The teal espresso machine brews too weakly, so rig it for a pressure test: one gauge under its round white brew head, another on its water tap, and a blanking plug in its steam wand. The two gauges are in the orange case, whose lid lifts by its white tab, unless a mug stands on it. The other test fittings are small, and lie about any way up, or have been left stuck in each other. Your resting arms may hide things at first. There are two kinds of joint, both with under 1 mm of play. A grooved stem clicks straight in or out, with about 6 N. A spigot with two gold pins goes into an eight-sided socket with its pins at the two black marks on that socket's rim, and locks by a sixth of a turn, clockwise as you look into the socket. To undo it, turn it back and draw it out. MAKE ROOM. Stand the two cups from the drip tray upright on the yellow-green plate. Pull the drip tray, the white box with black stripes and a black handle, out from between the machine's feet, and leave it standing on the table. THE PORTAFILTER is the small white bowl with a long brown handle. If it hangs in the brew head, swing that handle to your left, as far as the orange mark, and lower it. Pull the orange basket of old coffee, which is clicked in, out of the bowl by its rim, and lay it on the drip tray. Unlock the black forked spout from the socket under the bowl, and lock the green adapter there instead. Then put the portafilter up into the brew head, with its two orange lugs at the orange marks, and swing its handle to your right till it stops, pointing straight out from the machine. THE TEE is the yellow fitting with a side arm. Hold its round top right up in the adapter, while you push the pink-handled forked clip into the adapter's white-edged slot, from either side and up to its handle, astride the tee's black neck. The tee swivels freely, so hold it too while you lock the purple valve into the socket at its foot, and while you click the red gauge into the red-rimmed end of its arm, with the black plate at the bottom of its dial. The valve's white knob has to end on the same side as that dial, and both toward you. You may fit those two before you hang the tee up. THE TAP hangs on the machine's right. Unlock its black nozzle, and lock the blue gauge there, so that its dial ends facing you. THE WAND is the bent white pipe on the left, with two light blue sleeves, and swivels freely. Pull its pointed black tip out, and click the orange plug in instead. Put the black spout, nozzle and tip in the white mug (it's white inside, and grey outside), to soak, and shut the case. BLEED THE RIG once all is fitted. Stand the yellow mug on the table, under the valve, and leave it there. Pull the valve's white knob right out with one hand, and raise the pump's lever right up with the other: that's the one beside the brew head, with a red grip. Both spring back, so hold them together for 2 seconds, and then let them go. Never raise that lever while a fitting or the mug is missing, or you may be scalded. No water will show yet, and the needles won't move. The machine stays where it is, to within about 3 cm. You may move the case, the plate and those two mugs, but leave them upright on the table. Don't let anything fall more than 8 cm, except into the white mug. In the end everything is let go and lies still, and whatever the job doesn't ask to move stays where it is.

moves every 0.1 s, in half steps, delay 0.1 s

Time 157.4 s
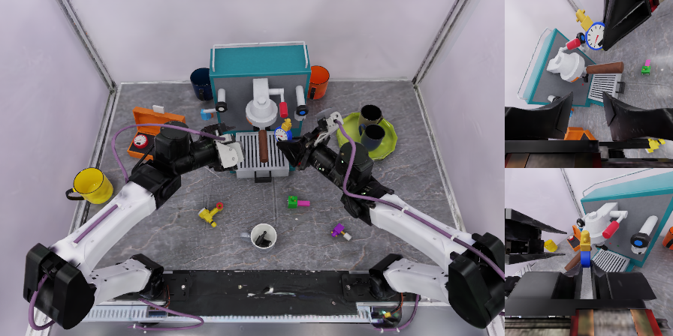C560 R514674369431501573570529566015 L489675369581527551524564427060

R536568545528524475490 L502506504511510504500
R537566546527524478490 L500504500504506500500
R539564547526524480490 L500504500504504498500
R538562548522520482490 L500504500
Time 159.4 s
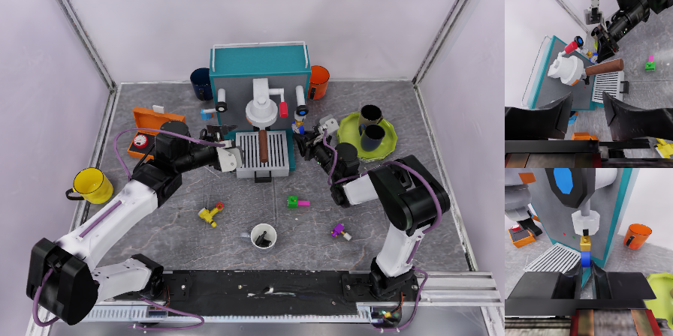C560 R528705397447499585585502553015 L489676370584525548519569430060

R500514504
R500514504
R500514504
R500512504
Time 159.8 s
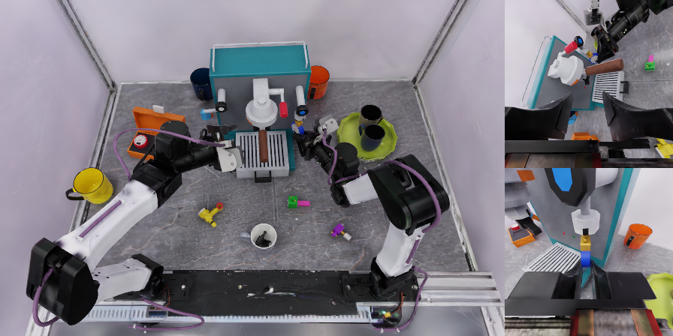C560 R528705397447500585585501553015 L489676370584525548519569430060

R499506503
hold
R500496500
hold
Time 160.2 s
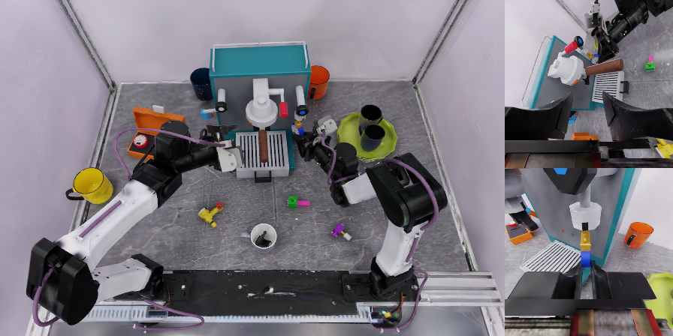C560 R528707398447501585585500553015 L489676370584525548519569430060

hold
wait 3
R502496499497502499490
R504488500496502497490
R504488500
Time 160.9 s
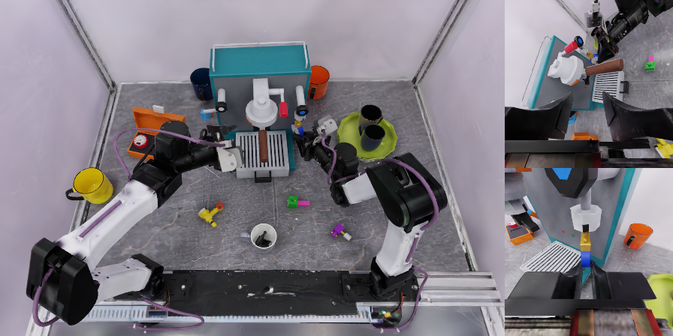C560 R528707398447500584584500553015 L489676370584525548519569430060

R504488500
R504486498
R502488499
R502488499
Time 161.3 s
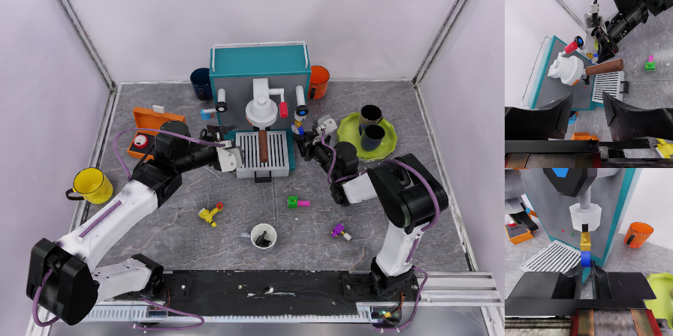C560 R528707398447502584585500553015 L489676370584525548519569430060

R502486499
R502486499
R503490501
R501498502
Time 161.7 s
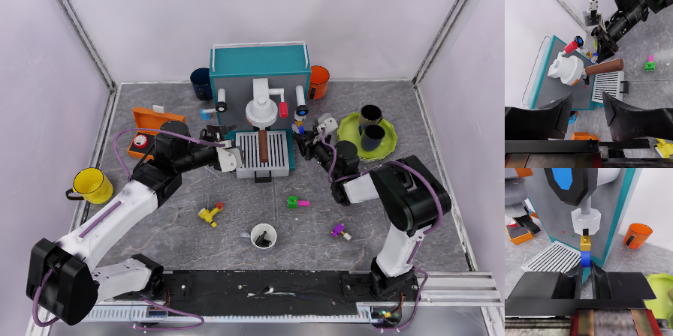C560 R529705398447502584584500553015 L489676370584525548519569430060

R500504500
R500506500
hold
hold
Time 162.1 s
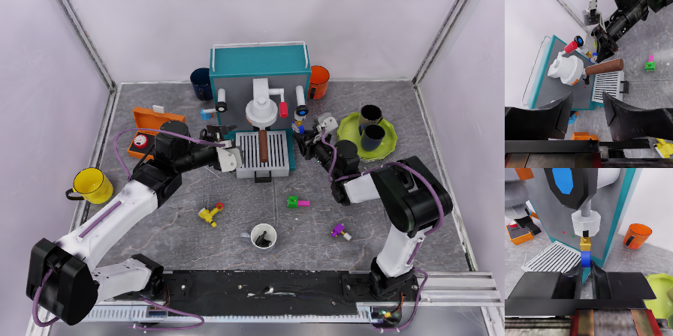C560 R529705398447502584584500554015 L489676370584525548519569430060

hold
R503498501
R504494503502502499490
R503490501
R501486502
R501482502
R501476502
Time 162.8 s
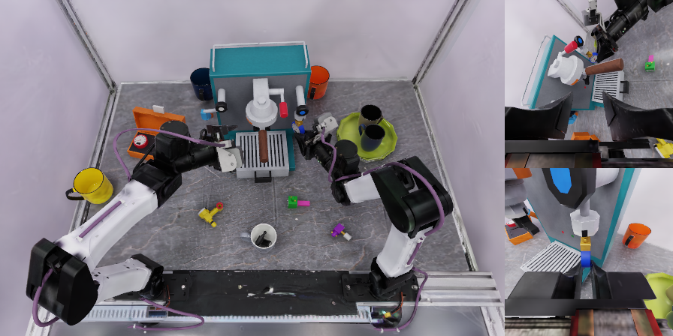C560 R529705398447503585585499553015 L489676370584525548519569430060

R501476502504502503490
R500476500
R498478501
R501472502506502504490
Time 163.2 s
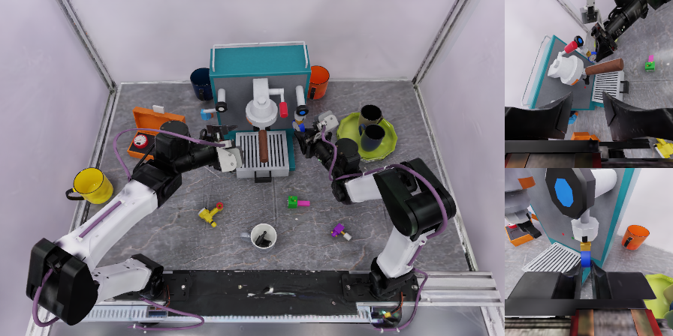C560 R529704398447503585585499553015 L489676370584525548519569430060

R502468504507502505490
R501466506509502504490
R501462506509502504490
R501456506512502505490
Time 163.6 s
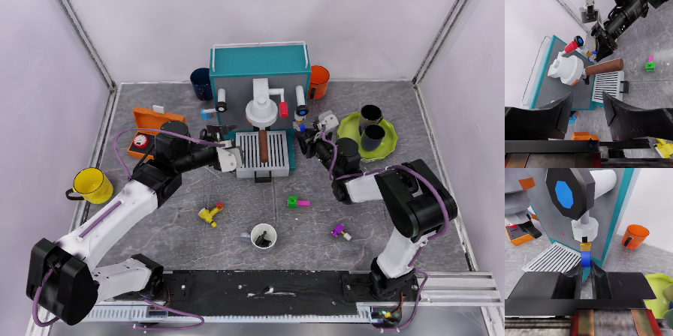C560 R529703398447503585585499553015 L489676370584525548519569430060

R499454507512502505490
R499454507512502505490
R499458507512502505490
R501466506509502504490
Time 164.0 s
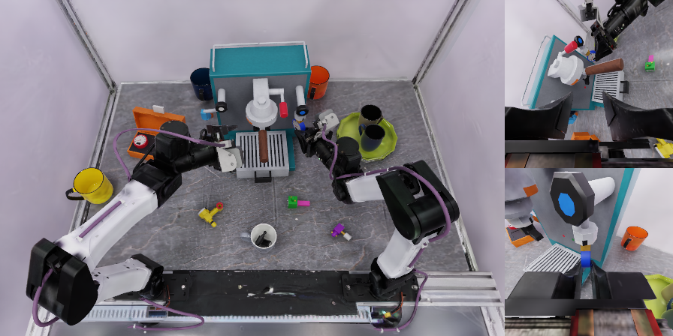C560 R529701398447502585585499553015 L489676370584525548519569430060

R500474504507502505490
R500474504507502505490
R500474504507502505490
R500474504506502504490
R500476504506502504490
R503476505506502504490
R501476506509502504490
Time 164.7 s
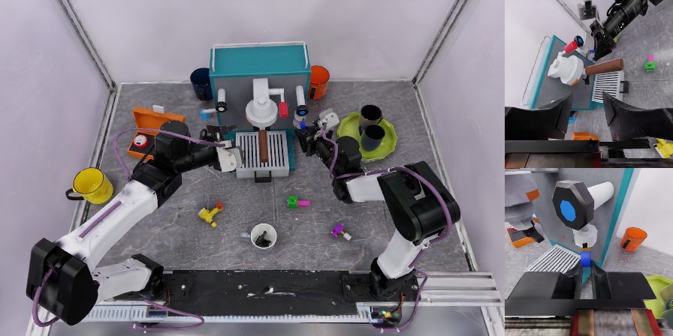C560 R529701398448502585585499552015 L489676370584525548519569430060

R500476504509500504490
R500500500500500500490
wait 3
R491484496505488502490
R481466494513476503490
R479470488512460501490
R477474485511446499490
R477476485511440499490
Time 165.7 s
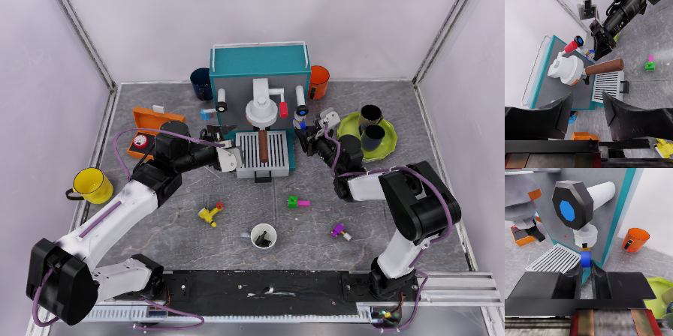C560 R529701398443503582582499557015 L489676370584525548519569430060

R479478486511440499490
R482480487513440500490
R482482487513440500490
R484486486513440500490
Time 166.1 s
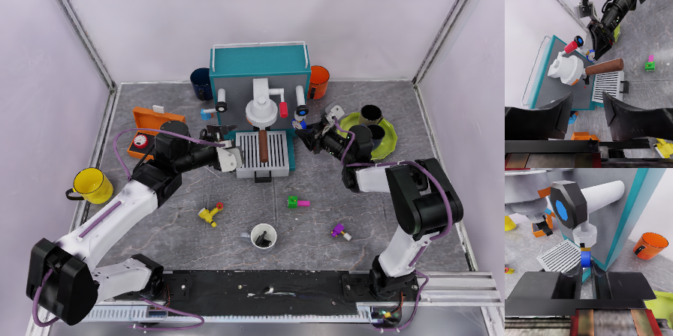C560 R529701397427504568568501574015 L489676370584525548519569430060

R486488485512440501490
R487492487509442500490
R490494489509444500490
R491496491509446500490
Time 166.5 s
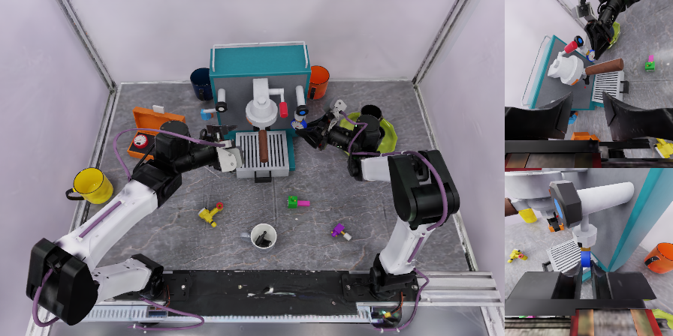C560 R529701397413503550550502587015 L489676370584525548519569430060

R495498494509448500490
R495496498509450500490
R496498502508454498490
R498498501506466499490
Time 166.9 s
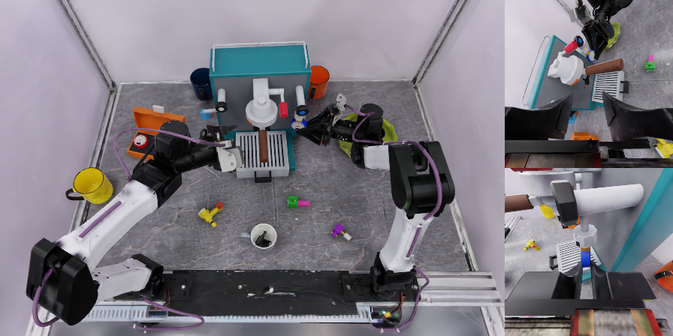C560 R529701397404502529529502596015 L489676370584525548519569430060

R497498499504480500490
R497498499504490500490
R497498499504492500490
R497498499504492500490
